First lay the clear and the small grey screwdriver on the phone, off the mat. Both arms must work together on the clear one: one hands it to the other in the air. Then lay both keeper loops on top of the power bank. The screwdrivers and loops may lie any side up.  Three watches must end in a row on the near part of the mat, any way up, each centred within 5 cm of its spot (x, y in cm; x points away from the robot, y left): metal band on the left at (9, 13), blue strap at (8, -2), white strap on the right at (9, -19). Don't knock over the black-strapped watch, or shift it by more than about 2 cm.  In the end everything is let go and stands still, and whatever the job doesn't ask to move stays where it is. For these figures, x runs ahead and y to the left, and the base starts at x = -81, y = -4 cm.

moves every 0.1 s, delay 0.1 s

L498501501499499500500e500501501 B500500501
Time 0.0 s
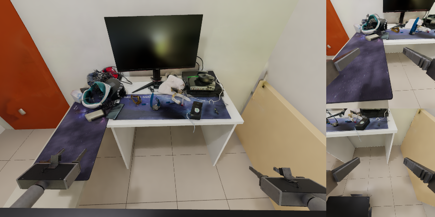C543 R598645317501563577600503496092e610622192 L398643341502538593600501498092e366621205 E500541

L492502504499497498500e499503505
L483506506497494497500e499505509
L476510507494491496500e499507515
L471514508492489495500e499509520
L469518506490487494500e499510523
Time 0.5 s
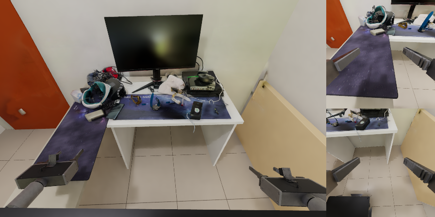C543 R598645317501563577600503496092e610622192 L388650343492548588599496511092e366624211 E500541

L471521503488487493500e498510526
L474523500487487492500e498509529
L479523496485488491500e498509532
L487523492483490490500e498508535
L495520488481492490500e498507536
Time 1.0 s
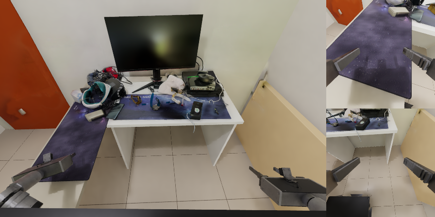C543 R598645317501563577600503496092e610622192 L375664340482573566593490536092e366628226 E500541

L502516485481494490500e498505537
L508510482481497490500e498503536
L512505479481500490500e498501535
L515499479482502491500e499499534
L516493478483504492500e499498532
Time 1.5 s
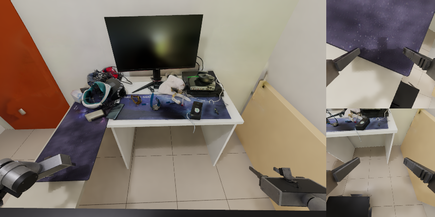C543 R598645317501563577600503496092e610622192 L379671328493594533590492543092e365630243 E500541

L515489479485506494500e498497529
L513487481487506495500e498496526
L510486483490506496500e499496521
L506487486492506497500e499496517
L504489491494504497500e499497513
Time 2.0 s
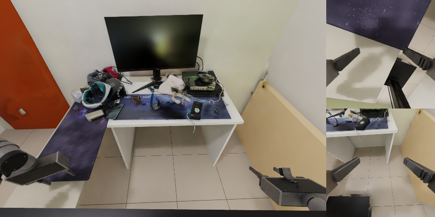C543 R598645317501563577600503496092e610622192 L384665316503600509594494534092e365628256 E500541

L502493496497502498500e499498508
L501496500e500499503
L501498502
L501499502
L500499502
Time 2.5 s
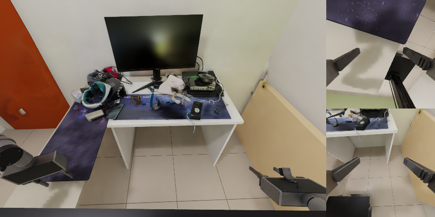C543 R598645317501563577600503496092e610622192 L385663315505600505595494532092e367628260 E500541

L500499502
hold
L508499503501501498500e503501503
L530495509500502490500e512504511
L557488516500505481500e523505523
L580476521501509474500e533505531
L593461522501512469500e540502538
L597446520502514467500e543497541
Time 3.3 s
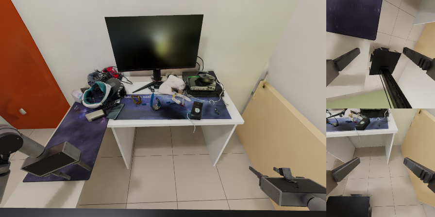C543 R598645317501563577600503496092e610622192 L416654322541591502589460520092e378628270 E500541

L592436513503516468500e543492540
L578434505503517472500e539489535
L557443500503514478500e531489528
L533463498502508487500e519493516
L512485499501503495500e507497506
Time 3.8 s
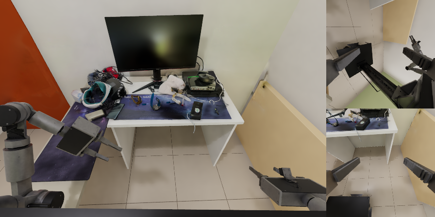C543 R598645317501563577600503496092e610622192 L452625324575565490565424499092e395625285 E500541

L502498500
hold
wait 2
R498503501500500501500e499502502
R493509504498501504500e495507507
R484518508496503508500e490514517
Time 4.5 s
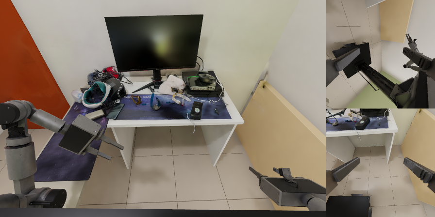C543 R597647317500564577600505496092e608624195 L452624324576564489565424499092e396625287 E500541

R474525514495503512500e486519524
R462530518493503515500e482522532
R449532521491502517500e478524541
R436531524489500517500e475524549
R425528525488498516500e472521556
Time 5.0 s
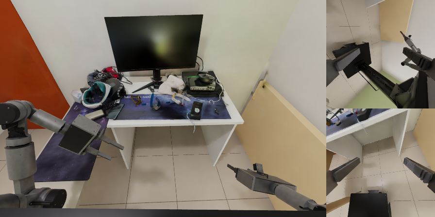C543 R575663327484573566594531488092e599633213 L452624324576564489565424499092e396625287 E500541

R416521524488496513500e470516560
R412515521488494510500e469510565
R412508518488493506500e469504568
R418503514489492501500e469496570
R428498512491492496500e469489568
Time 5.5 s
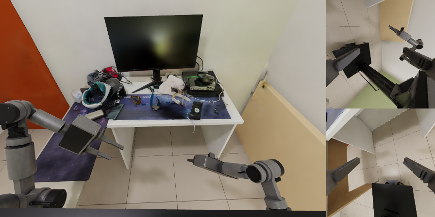C543 R530672338467583545590543488092e584637246 L452624324576564489565424499092e396625286 E500541

R441495511493493491500e470483566
R456492512495495487500e471477561
R471490514498497485500e473473554
R484488516501499484500e477472546
R494486518503502483500e480472539
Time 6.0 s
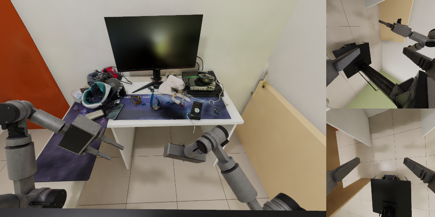C543 R510669344484592536598520491092e571627275 L452624324576564489565424499092e396625286 E500541

R500485519505503485500e482473532
R503485517505503488500e487478524
R505488513504502490500e490483517
R503492508503501494500e494490509
R501497503e498497503
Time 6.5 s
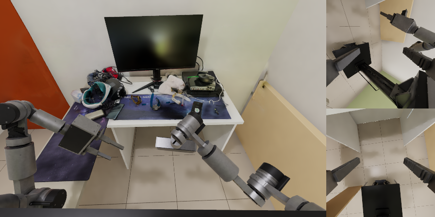C543 R511663352505591542599500487092e565617288 L452624324576564489565424499092e396625287 E500541

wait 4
B505499500
B510499500
B515498499
B518497499
B518497499
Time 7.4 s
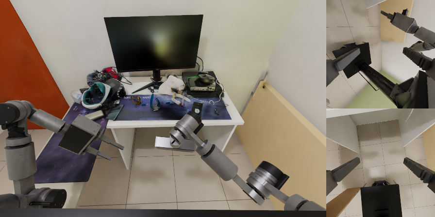C543 R520660349505591542599500490092e574615287 L461622320576564491565424500092e406623281 E500541

B518497499
B518497498
B519498499
B519498499
B519498498
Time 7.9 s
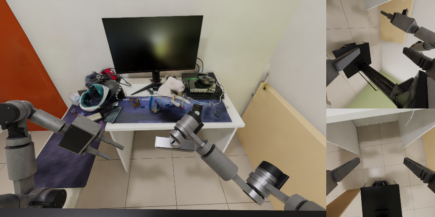C542 R517663354505591542599500489092e571617292 L459625326576564490565424500092e403625287 E500541

B519497498
B518497498
B518497498
B518497498
B518497499
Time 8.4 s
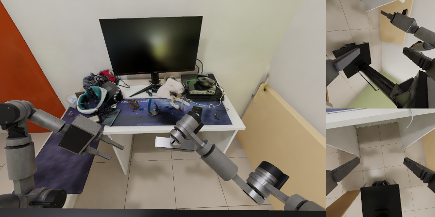C543 R515662350505591542599500489092e569616288 L456623321576564491565424500092e401624283 E500541

B519497499
B519497499
B519497498
B519498498
B518498498
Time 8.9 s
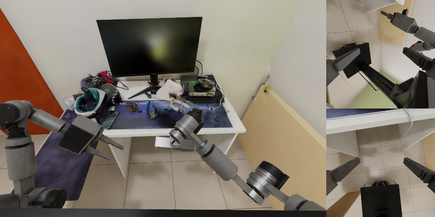C543 R514663348505591542599500489092e568617285 L455624319576564491565424500092e400625280 E500541

B518498498
B518497499
B518497499
B519497498
B519497498
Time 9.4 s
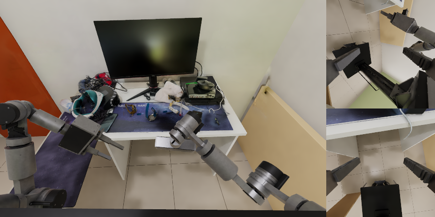C543 R515662350505591542599500488092e568616288 L456623322576564490565424500092e400624284 E500541

B519497498
B518497499
B518497499
B518498498
B518498498
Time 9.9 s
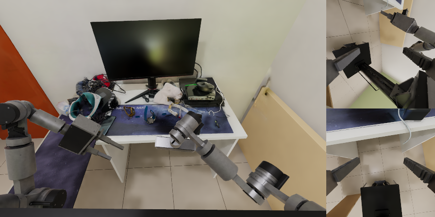C542 R513659351505591542599500488092e567614288 L454621322576564490565424499092e399622284 E500541

B519498498
B519497499
B519497499
B519497499
B518497498
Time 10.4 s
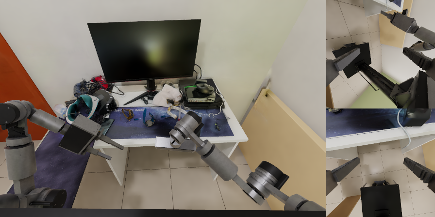C543 R514663352505591542599500489092e568618289 L455625323576564491565424500092e400626285 E500541

B518497498
B518497498
B518498499
B519498499
B519498498
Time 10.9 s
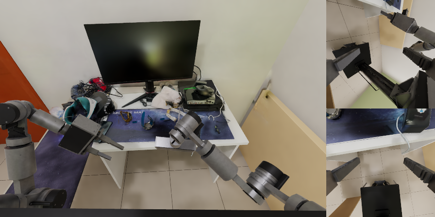C543 R514665354505591542599500489092e567619291 L455627325576564491565424500092e400628286 E500541

B519497498
B519497498
B518497499
B518497499
B518497498
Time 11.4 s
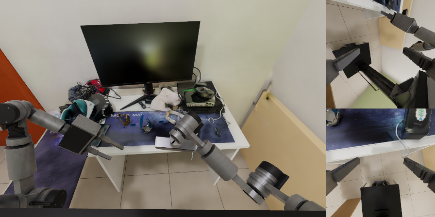C543 R514660350505591542599500489092e568614287 L455622321576564491565424500092e400622283 E500541

B518497498
B519497498
B519498499
B519498499
B519498498
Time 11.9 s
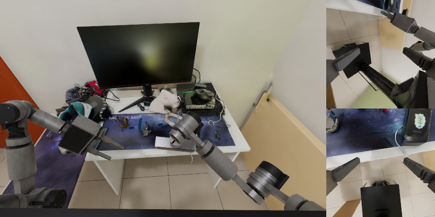C543 R513665349504591542600500491092e568620287 L454627319576564492565424501092e400628280 E500541

B518497498
B518497498
B518497498
B518497499
B519497499
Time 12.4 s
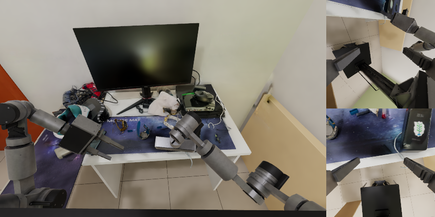C542 R513659351505591542599500488092e567614288 L454621322576564490565424499092e399622284 E500541

B519497499
B519498498
B519498498
B518498498
B518497498
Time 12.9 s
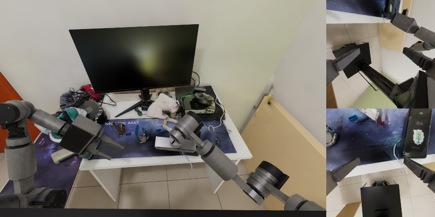C543 R518663351505591542599500490092e572618289 L459625321576564491565424500092e404626282 E500541

B518497499
B518497499
B519497498
B519497498
B519497498
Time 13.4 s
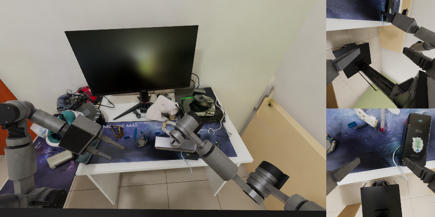C544 R516664347505591542599500490092e570618285 L457626318576564491565424500092e402627279 E500541

B519497499
B518498499
B518498499
B518498498
B519497498
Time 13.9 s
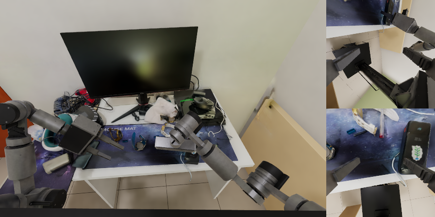C542 R515662351505591542599500489092e569616288 L456624321576564491565424500092e401624283 E500541

B519497498
B519497498
B519497498
B518497499
B518497499
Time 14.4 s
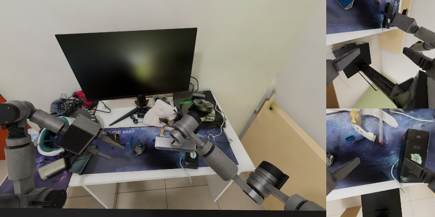C543 R514662347505591542599500489092e568617285 L455624318576564491565424500092e400625280 E500541

B518498499
B518498498
B519498498
B519497498
B519497498
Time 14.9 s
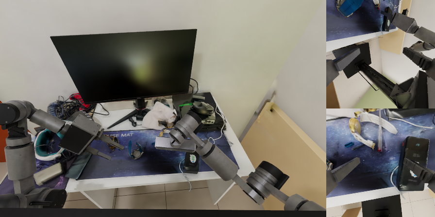C542 R516661352505591542599500488092e570615289 L457622324576564490565424499092e402623286 E500541

B519497499
B518497499
B518497498
B518497498
B518498498
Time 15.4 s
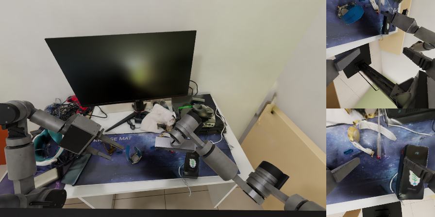C543 R517660349505591542599500488092e570614286 L458622321576564490565424499092e402622283 E500541

B519498499
B519498499
B519497499
B519497498
B518497498
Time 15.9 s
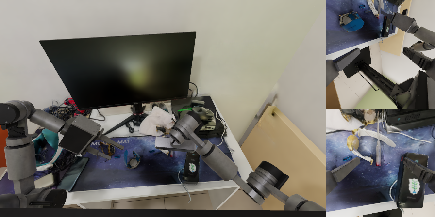C542 R516661352505591542599500488092e569615289 L457623323576564490565424500092e401623285 E500541

B518497498
B513498499
B509499499
hold
hold
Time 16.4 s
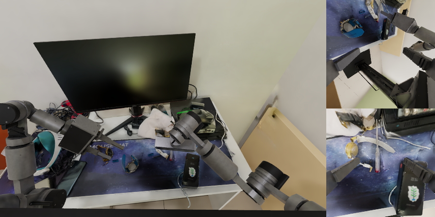C543 R515661348505591542599500489092e569615285 L456623319576564490565424500092e401623281 E500541

hold
hold
hold
R498506502500500500460
R497511503500500500460
R496513503500499500460
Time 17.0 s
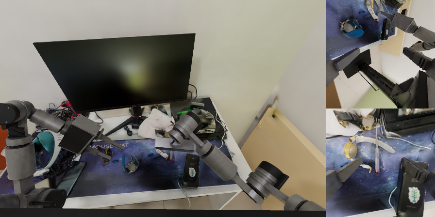C543 R515663348506591542599499488069e569615285 L456623319576564490565424500092e401623281 E500541

R498509502500499500461
R498509502500500500474
R497512503500500500487
R497513504
R497513504
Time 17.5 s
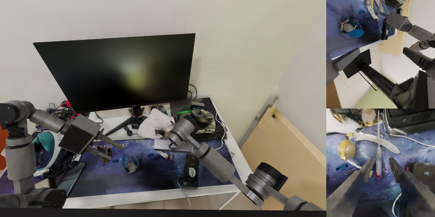C543 R513669350505591542599499489032e568616284 L456623319576564490565424500092e401623281 E500541

R498513504500499500500
R498509503
R499509504
R500512505
R501511504
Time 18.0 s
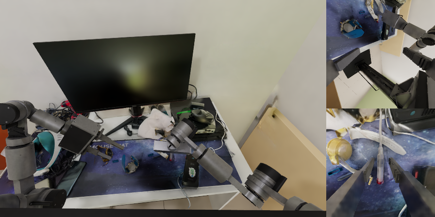C543 R513675353505590542599499489031e568616283 L456623319576564490565424500092e401623281 E500541

R500505502
hold
R500500500500500500470
R500500500500500500470
R500500500500500500480
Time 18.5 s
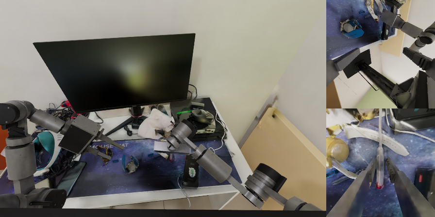C543 R513676353505591542599499489014e567616283 L456623319576564490565424500092e401623281 E500541

R500501500500500500488
R500500500500500500488
R500500500500500501488
R500494494
R499487488
R507475489e502503498
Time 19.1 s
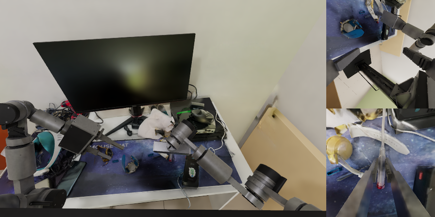C543 R511673350504591542600500491013e568617283 L456623319576564490565424500092e401623281 E500541

R515467491e507502501
R521467497
R524468502
R519475503
R513484502
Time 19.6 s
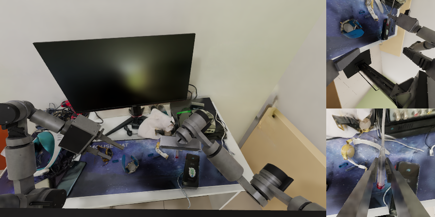C543 R521657348504591542599501490013e572617285 L456623319576564490565424500092e401623281 E500541

R506492501
R502498501
hold
hold
R483500495499498505490e495501497
R440498480496492518490e486506486
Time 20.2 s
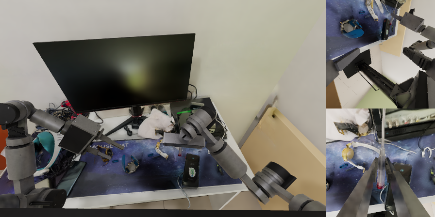C543 R521655348502591542600502490013e571617283 L456623319576564490565424500092e401623281 E500541

R397487463493487534490e476511473
R375465452491488545490e470513464
R383444453490492548490e470510462
R411437465491496542490e475507467
R450453481494500527490e484503478
